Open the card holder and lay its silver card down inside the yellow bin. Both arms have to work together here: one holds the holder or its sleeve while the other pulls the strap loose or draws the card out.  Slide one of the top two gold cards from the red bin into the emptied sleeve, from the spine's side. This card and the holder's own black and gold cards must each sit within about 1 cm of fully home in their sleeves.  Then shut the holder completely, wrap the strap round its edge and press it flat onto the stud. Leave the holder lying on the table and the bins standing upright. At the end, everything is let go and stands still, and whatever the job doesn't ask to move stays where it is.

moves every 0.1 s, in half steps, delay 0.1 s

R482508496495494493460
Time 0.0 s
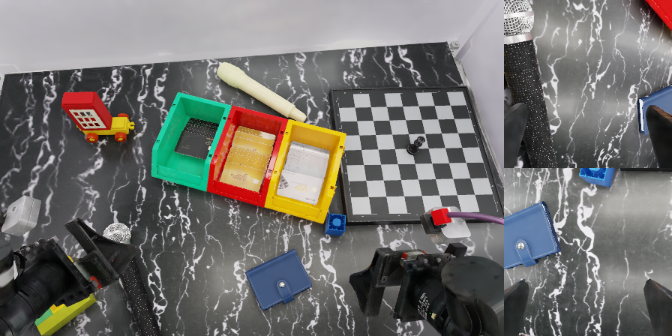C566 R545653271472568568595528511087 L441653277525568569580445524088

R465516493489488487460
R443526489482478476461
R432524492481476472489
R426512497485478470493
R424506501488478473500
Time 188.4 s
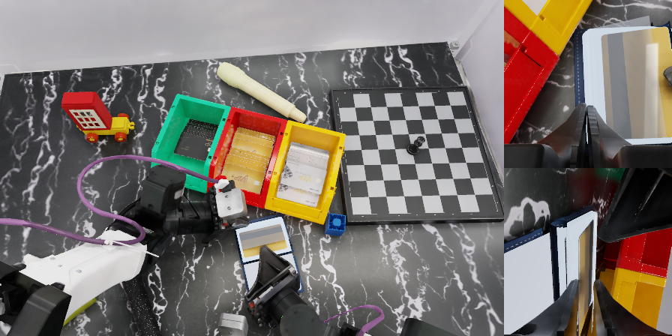C566 R502684284437537568489409540012 L496683299589542517520497402000

R510498457445500491500 L495514489494500503500
R508518455437498486500 L496496496498500502500
R515536451432496480500 L498476500504500500500
R523542448430498477500 L500464502506500499500
R523536444430498477500 L502452504508500497500
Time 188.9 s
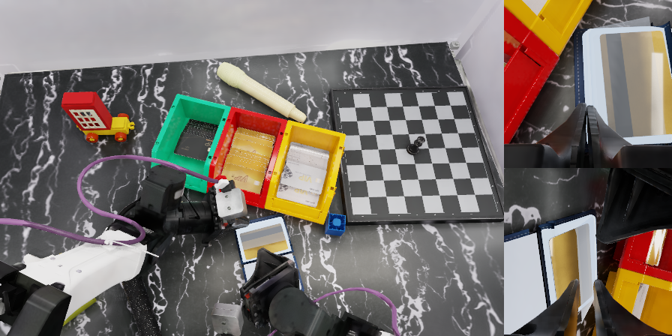C566 R500679281438555556489423562012 L496683299589542517520497402000

R520526442431504484500 L502452504510500497500
R520520438433510490500 L504454504511502495500
R520516438438522496500 L496456498509502495500
R522514436446530501500 L489456493509504493500
R522510440455540506500 L483456486509504495500
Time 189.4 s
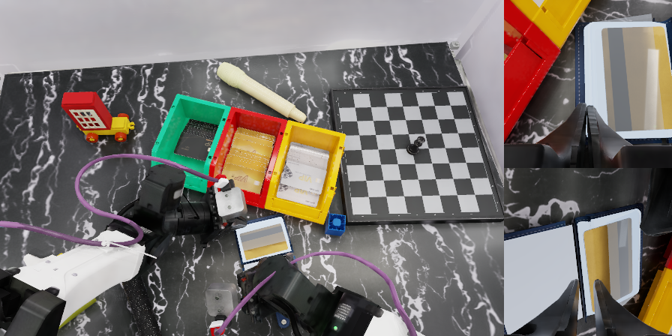C566 R502680276445574538490449585012 L494683299587545518522496403000

R519506446465548509500 L480456482507506493500
R514498453473552512500 L480456480507506493500
R508488459481556514500 L480456478507508493500
R506484462485558515500 L490456483507508491500
R507482467487558515500 L503448494513510489500
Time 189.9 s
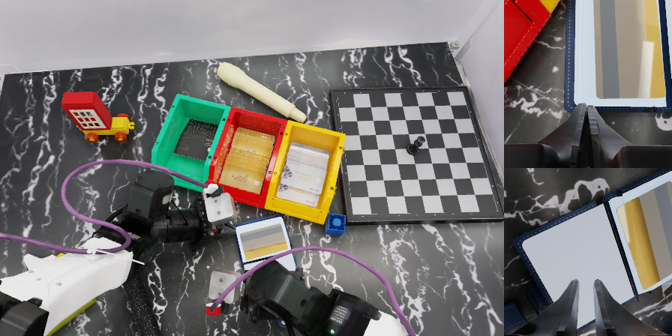C566 R504682270453580537516466593012 L488685295585549517525491403000

R509482469489560515500 L513432511519510486500
R511484471489560515500 L515432513522510484500
R511482471489560515500 L515432513522510484500
R511484471489560515500 L515432515522510484500
R513484471491562515500 L517434516522508484500
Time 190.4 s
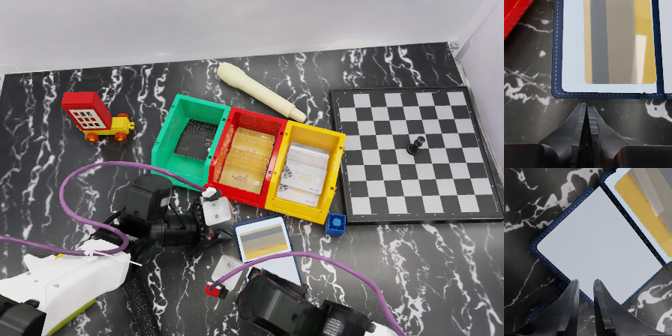C566 R505681266461580545548476584012 L487685293585551516524489404000

R513486469491562513500 L517438516522508484500
R515486469491562513500 L515454513517506488500
R517486471489562511500 L511474511511504491500
R519490472489560511500 L505492509506502497500
R521494470489560509500 L501500506
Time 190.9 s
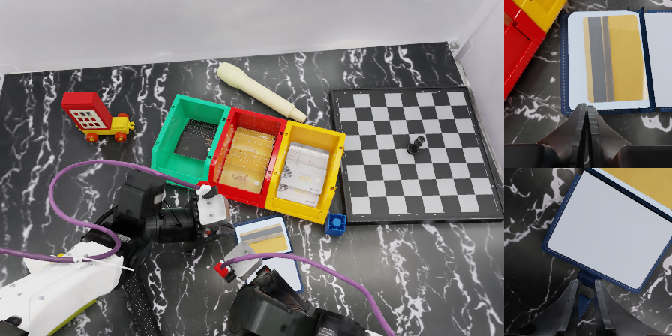C566 R504679263471581551576487564012 L489677294589543516520496402000

R523500466489560507500 L499504506
R523502466489558505500 L500506504
R523504472492544501500 L500506502
R525504474492544501500 L500506502
R525502472492546501500 L500506502
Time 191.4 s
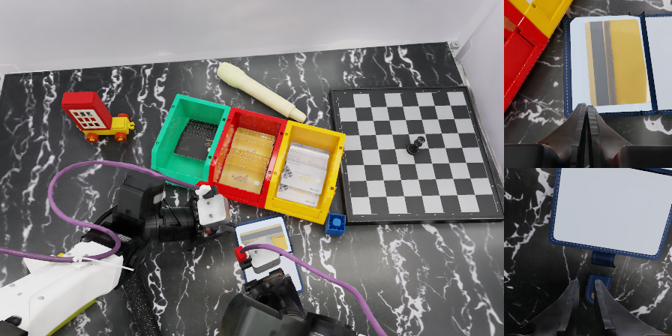C566 R505677260482583552593497538012 L489676295589542517520498402000

R522502476496538500500 L500506502
R520502480498526498500 L500506502
R522504484501514494500 L500506502
R519504486503506492500 L500506502
R517504488505504492500 L500506502
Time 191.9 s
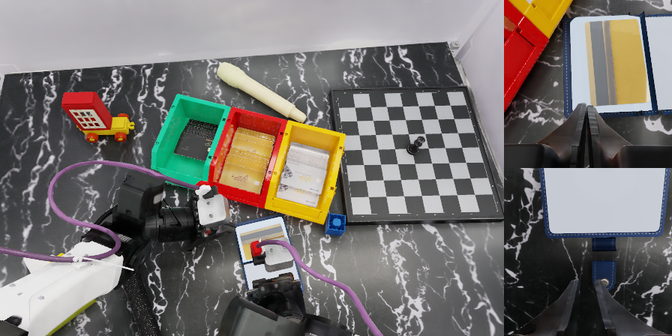C566 R505677259488585551598502521012 L489677295589542517520498402000

R515502489505502492500 L500504502
R513502491505500492500
R513502495503500494500
R510502499
R506502499
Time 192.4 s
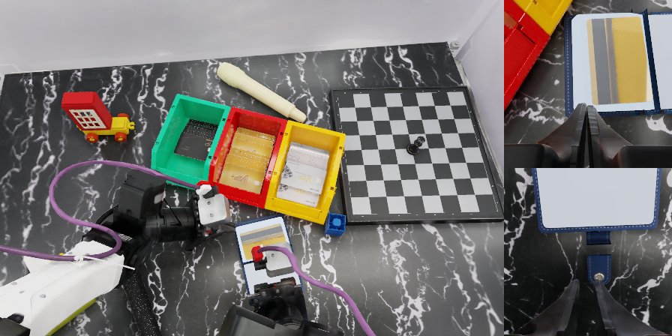C566 R507677258491585552598499519012 L489677295589543517520498402000

R504502498
R504502498
R502502498
R502502498
R502502498
R502502498
R502502498
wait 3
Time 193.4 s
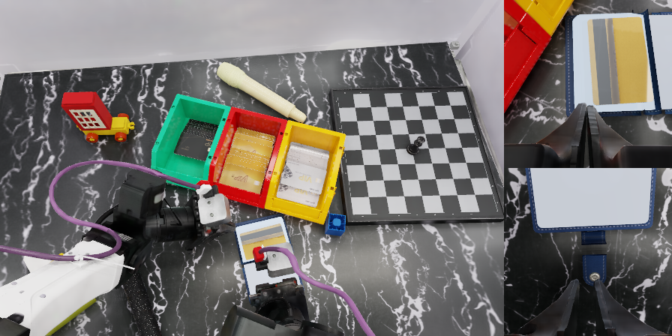C566 R507678258492585553598497519012 L489677295589543517520498402000

hold
hold
R504512498510498503522 L493502485498498500500
R508526497518494506522 L486506473
R510536497522494506517 L480510458500494500500
R502528504523494508500 L478510452500494500500
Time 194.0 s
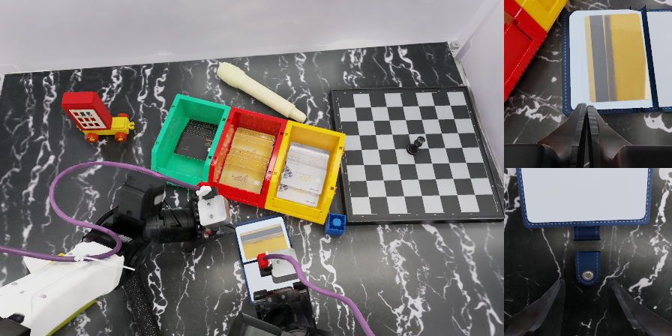C566 R510681256491584554598497521034 L488679293588544517520496402000

R489516513523496510500 L479496462506492497500
R484506517519498510500 L492490479509494495500
R483502514515500507500 L497494488511496495500
R485500515511500507500 L501500490508496497500
R489500511508500505500 L501500494506496497500
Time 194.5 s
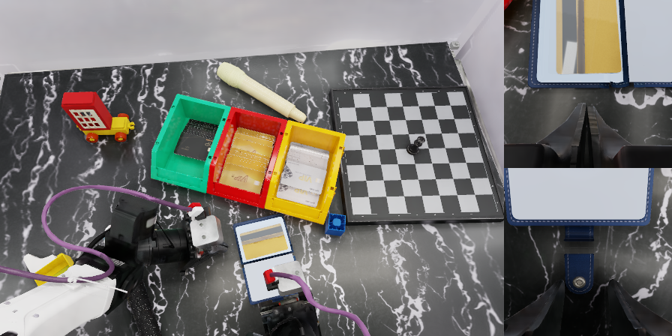C566 R511685255487579561597498523034 L485682287588544518523495403000

R493506509506500503500 L503504492504498498500
R495506508 L507506491
R495508508 L507512489
R497508508 L505514486
R497506508 L503514488
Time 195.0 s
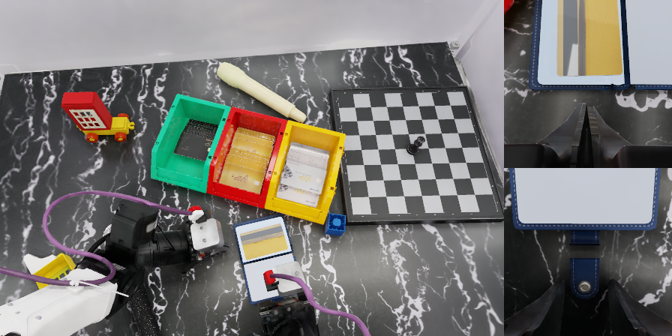C566 R510686256485578561597500524034 L486682287588543520524497403000

R497506508 L501512490
R497506508 L501508490
R499506508 L501508490
R499506506 L501508488
R502506504 L501508490
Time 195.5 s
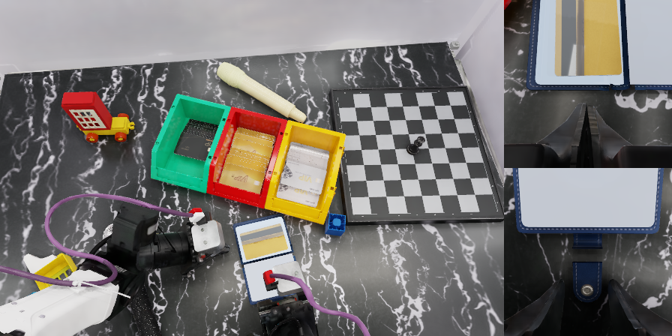C566 R510686256485577562597500524034 L486683286588543521524497403000

R502504502 L500504496
hold
hold
hold
hold
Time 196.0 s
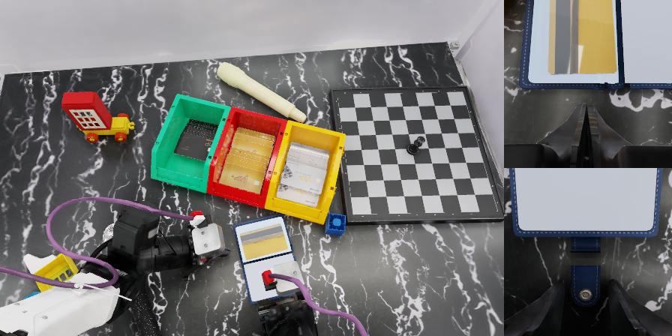C566 R510687257486576563597499523034 L486684285588543521524497403000

hold
R500500498500500500475
R500500498500500500475
R500500500500500498482
R500500498500500500490
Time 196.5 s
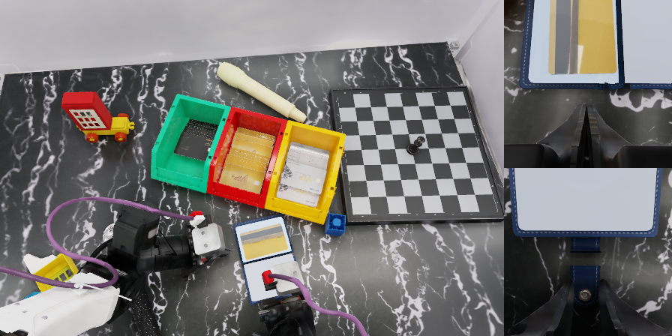C566 R510687257486576563597499523020 L486684285588543521524497403000

R500500500500500500491
R500500500500500500491
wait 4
R503500488
R504498478
R507496469
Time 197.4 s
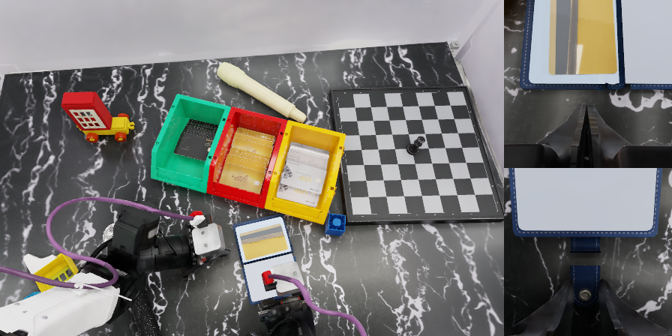C566 R510687256486576563597498524020 L486684285588543521524497403000

R511494465
R515486467504504502490
R517478471510504503490
R516468477518506506490
R513458489525508508490
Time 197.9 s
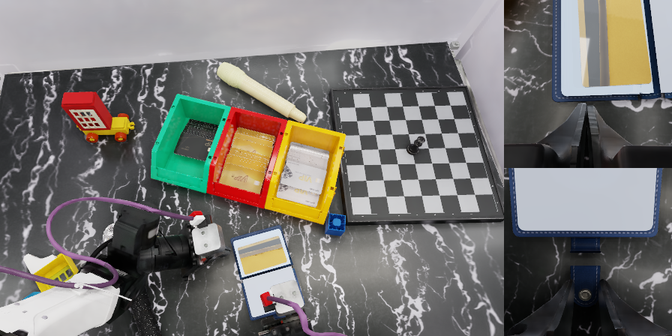C566 R510686250484575565596497527020 L486684285588543521524497403000

R513454495529508511490
R514452499533510513490
R514462505525510510490
R513470511517510508490
R510478517511510507490
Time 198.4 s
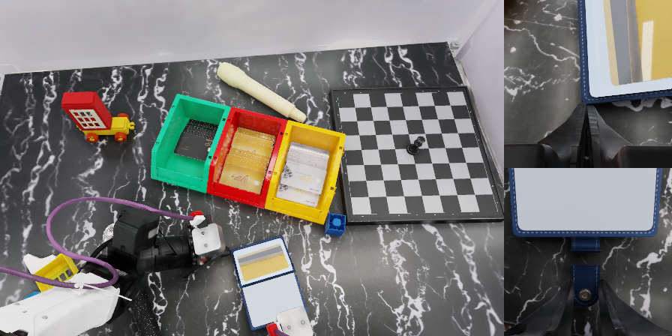C566 R511681246481565574596497527020 L486684285588543520524497403000

R509480515508508505490
R507482513508506505490
R505482511506506505490
R503484510506506505490
R503490506504504504490
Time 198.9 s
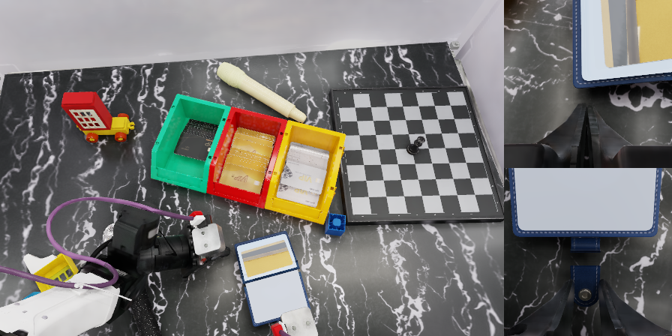C566 R512680247482562576597497525020 L486684285588543520524497403000

R502496504
hold
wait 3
L514500501
L528502505
L541502508
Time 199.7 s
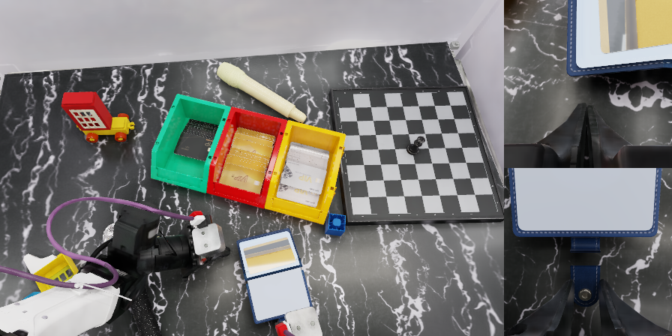C566 R512679248483561578597498524020 L487684285588544520524496403000

L553496513
L556490523506496497500
L554490523504496496500
L538490524504494496500
R494500497 L524490520504494498500
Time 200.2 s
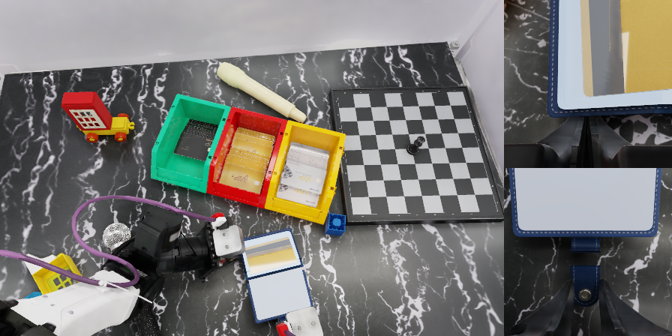C566 R513679248483560578597497523020 L494686285588544519523496403000

R490506495490498501490 L517490516
R490516495482498498490 L513490513
R488522495476498498490 L513490511
R487528493472496495490 L513490511
R487524491476494496490 L511490511
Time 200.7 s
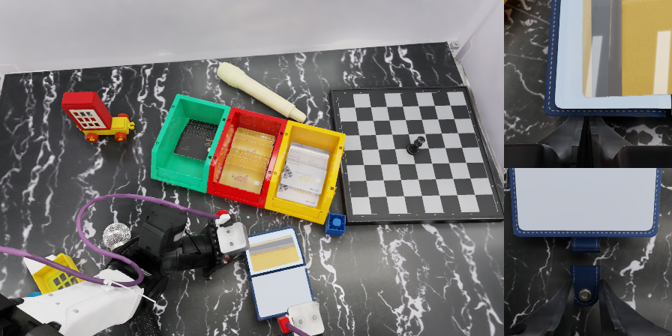C566 R513680249485563576598498521020 L496686286587545521525496403000

R485524489476494496490 L509490509
R483522488476492496490 L506492505
R481522486476492498490 L504492504
R481522486476492498490 L504492504
R479522486474492498490 L504492504
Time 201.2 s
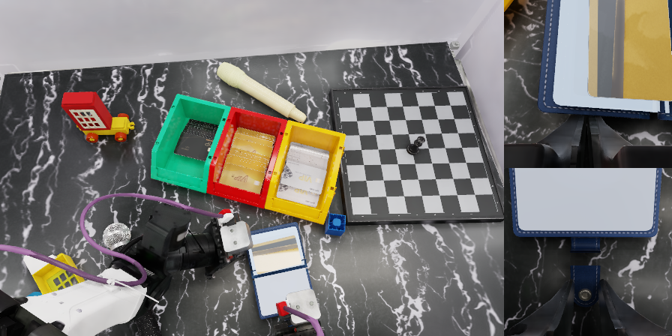C566 R514684250488570570598497520020 L497686286587545521525496403000

R481522484474492496490 L502492504
R479516484478492498490 L502492504
R477508484484492500490 L502494504
R475500486488492503490 L502494502
R477500486488492501490 L502496502
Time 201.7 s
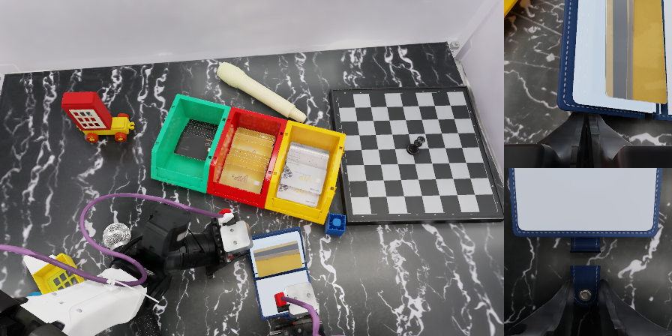C566 R515687250490575565598496520020 L497685287587544521525497403000

R475500486488492501490 L502496502
R475500486488492501490 L500496502
R477500486490492503490 L500496502
R481500488492492503490
R483500490496492504490
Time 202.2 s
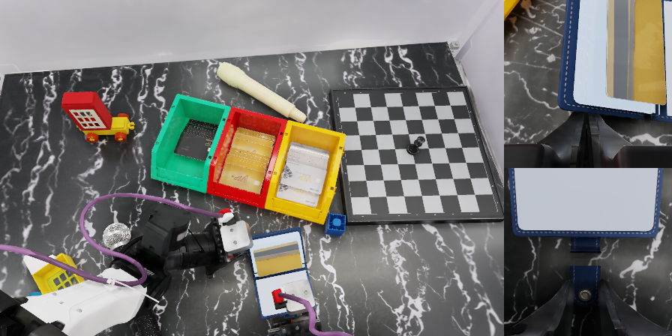C566 R514687250491577563598495520020 L497685287587544521525497403000

R483500490495494506490
R483500490495494506490
R485498493497496506490
R487498493497498506490
R488498495
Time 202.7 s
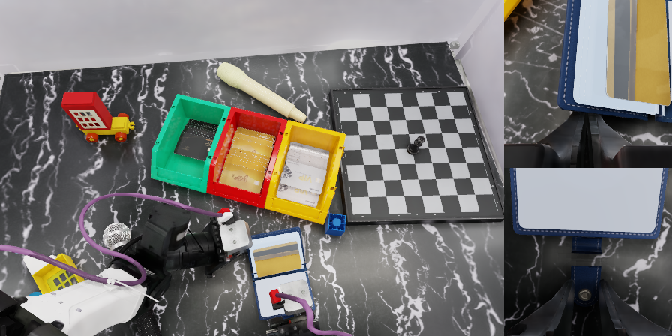C566 R514687249490578562597495522020 L497685287587544522525497403000

R490498497
R490498497
R490498497
R492498499
R492498499
R496498502
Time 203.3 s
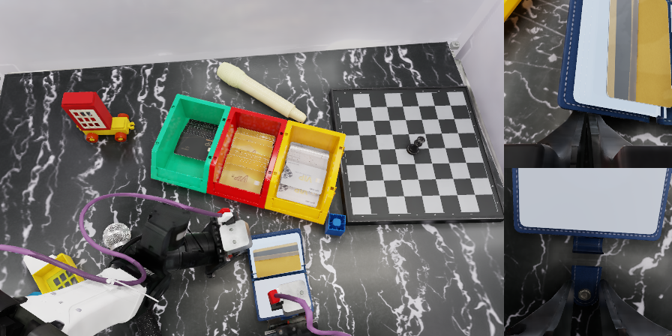C566 R513687249488579561597497523020 L497685287587544522525497403000

R496498502
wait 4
L506492501
L512484501
L512476501
L510470499
L509466493
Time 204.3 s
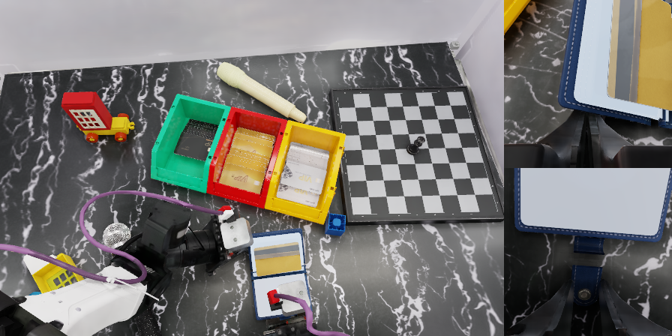C566 R512687249487578561598499522020 L497684288587544522525497403000

R506500501 L509462487
R508500501 L509464485
R508500501 L510468481
R508500501 L507480485
R510500501 L505488488
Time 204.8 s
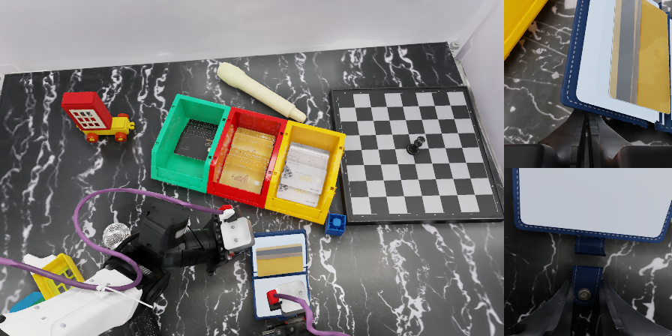C566 R511687248486578560598500522020 L498678287588542521524499403000

R510500501 L503496492
R510500503 L501500492494498503500
R510500503 L501498486
R510500503 L504496480
R510500503 L504494474
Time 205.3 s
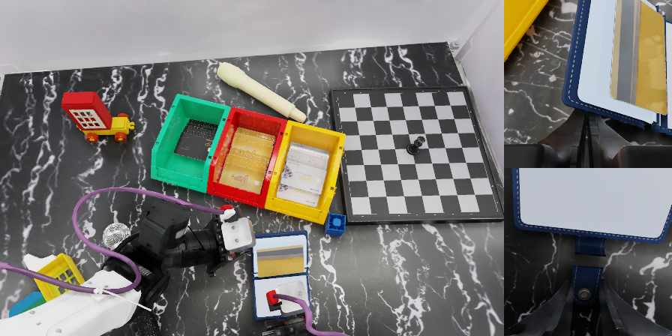C566 R511687248486579560597500522021 L499677286588542521524498403000

R508500503 L505496470
R506500503 L501502468496496504500
R506500503 L495510463496496504500
R504498502 L494518459493496505500
R504500502 L494520459493496505500
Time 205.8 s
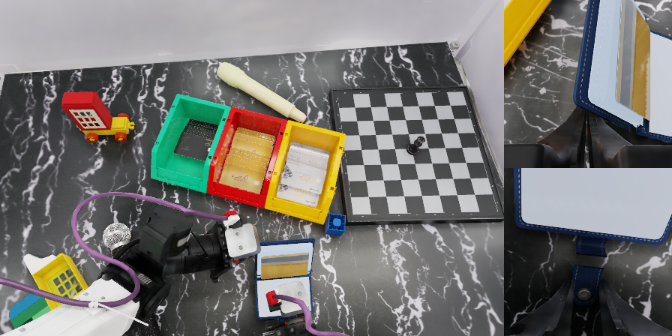C566 R512687248487579560597498524021 L501673283589541520522500403000

R504500502 L494522461493494505500
R504500504 L487524465493492507500
R506502505500506502490 L483528466493490507500
R506504503500506500490 L481530466493490509500
R506504503500506500490 L479530464491490509500
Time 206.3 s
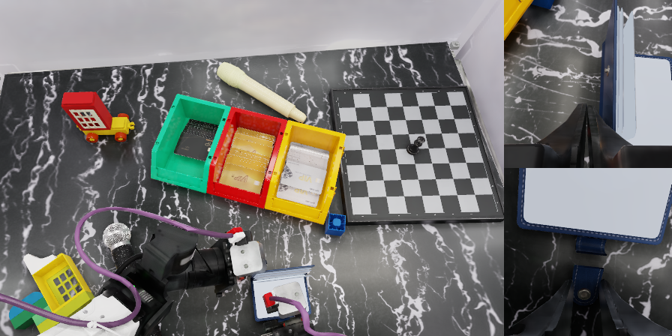C566 R511686248486578560596497526021 L504671277590539518520500402000

R506504503500506500490 L479532466491490509500
R506504503500506500490 L479532470491488509500
R506504503 L478534478491488509500
R506504501 L478534480491488509500
R506504501 L478534482493490509500
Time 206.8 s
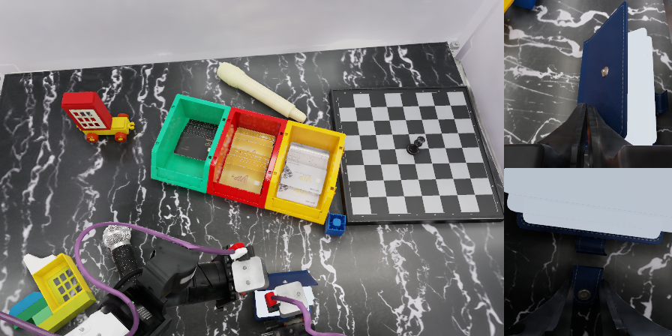C566 R511686248486578561597498524021 L504671271590539518520500402000

R506504499 L476534478493490509500
R506504499 L478534476493490509500
R506504499 L478534482493490509500
R506504499 L477532490493490509500
R506504499 L476534496493490509500
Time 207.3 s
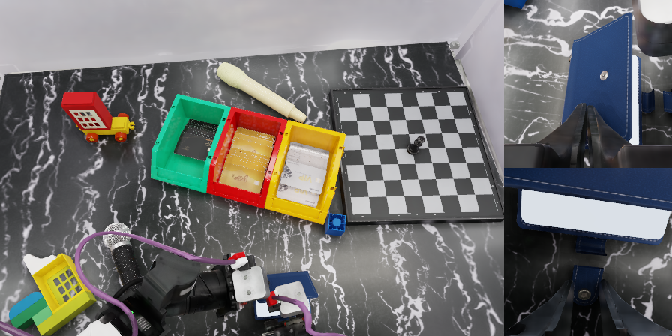C566 R511686248486578561597499524021 L505671268590539518520500402000

R506504499 L474534496493490509500
R506504499 L474534496493490509500
R506504499 L474534496493490509500
R506504499 L476532496493490509500
R506504499 L484520500495494506500
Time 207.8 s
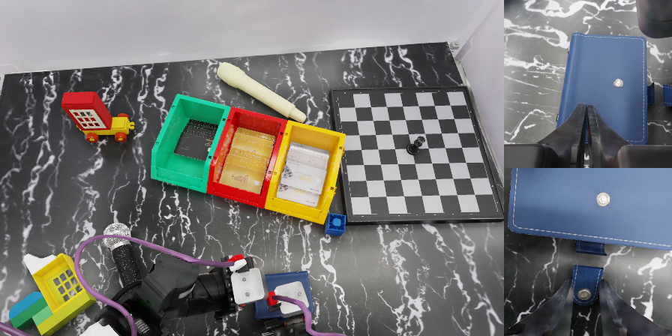C566 R511686248486578561597499524021 L503673268589541520522499402000

R506504499 L492510501498496504500
R506504499 L496504500
R506504499 L498504500
R506504501 L498502498
R504504498 L498504496
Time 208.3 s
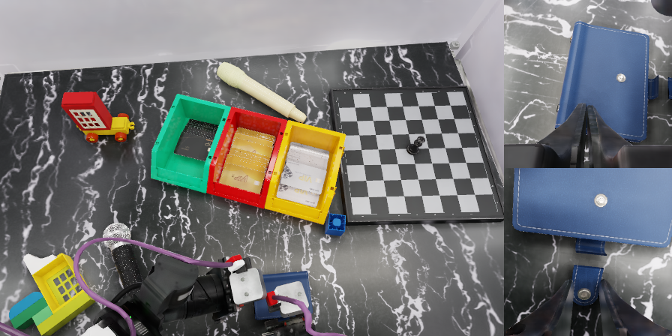C566 R511686248486578561597499524021 L502675268588543521524499403000

R504504498 L498502496
R504504498
R504504500
R504502500
R504502498
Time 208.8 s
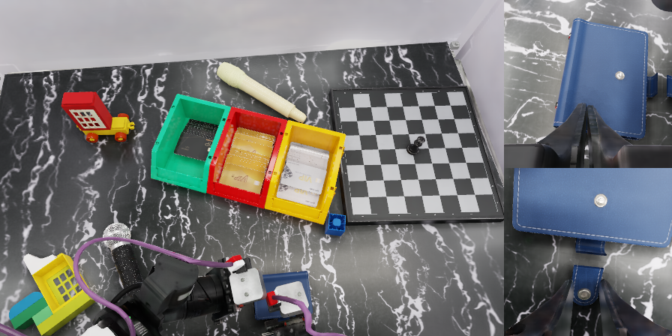C566 R511686248486578561597499524021 L502675267588543521524498403000

R504502498
hold
R504502500
R502502500500514498508 L502504500484504497500
R502500498500526498500 L502506498469506493500
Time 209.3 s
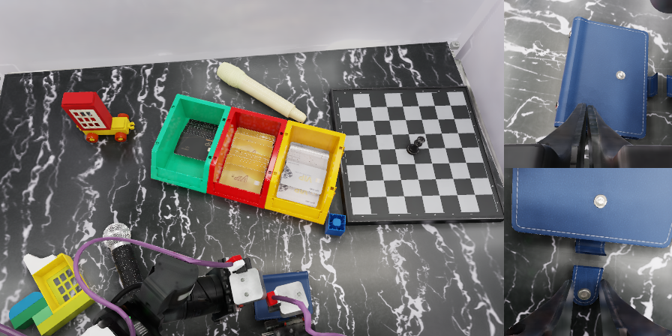C566 R511686248487578561597499523021 L502675267588543521524498403000

R500500498500526500500 L502510498455510492500
R494490501502520504500 L508512499447512491500
R494488503503510506500 L511512495443514489500
R492488503503506506500 L511510489439516488500
R492488503506504505500 L509510485439516488500
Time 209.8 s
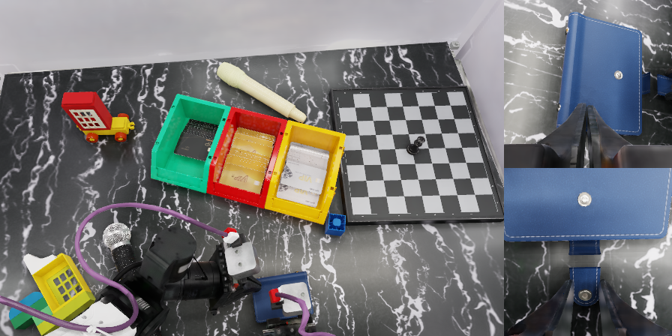C566 R512688248494580560599497513020 L501677269590543508522473406000

R492488503506502505500 L509508485439518488500
R491488505504502504500 L507504485455514490500
R489488505 L505500486469512493500
R489488507 L505506486480508494500
R489490507504500504500 L505514492488506495500
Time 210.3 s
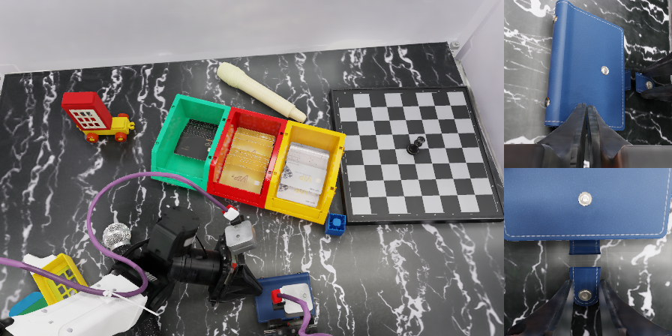C566 R513688248496580560599496512020 L502679267592539493515448416000

R487490507504500504500 L506524499492504497500
R487490507503500506500 L506530501494504495500
R489492505504500504500 L504530502496504496500
R494496503 L504532500496504496500
R496496504 L502524498496504496500
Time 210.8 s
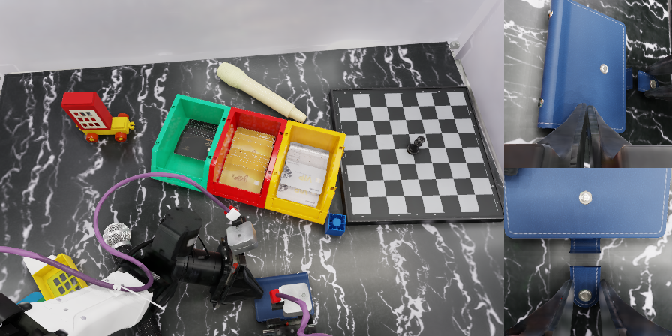C566 R512687248496579561599496512020 L502682267592538490514444418000

R496498504 L502522498
R494494503488500501500 L502522500
R494492503472500499500 L500522500
R492488501458500498500 L500524500
R492486499448498497500 L498524498
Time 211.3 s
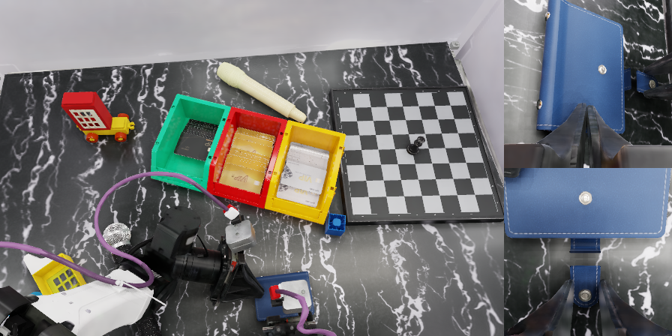C566 R512686249497582558599496511020 L502682267593535489511444418000

R495490493444494497500 L498524498
R495492489442494497500 L498522496497498506500
R495496487440492496500 L496522498497498508500
R493496487438492496500 L496522496497498508500
R493496487438492496500 L496522496495498508500
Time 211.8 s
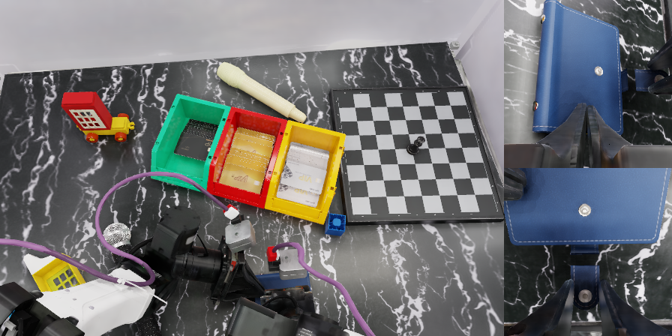C566 R512683252500594533599496509020 L503682268594533488509444418000

R493496487440494496500 L496522496495498508500
R493496485450494499500 L496520496495498508500
R493494485462494502500 L496520496495498508500
R493494487471494505500 L496520496495498508500
R491492491475496506500 L496520496495498508500
